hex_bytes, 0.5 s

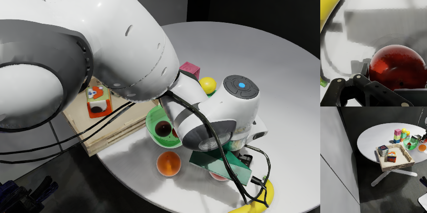R 170 715 435, 4 100 8, -89 0 46, 88. Camera 746, 0 73 69, 100 0 0

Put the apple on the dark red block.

7F37F58098067F6813002
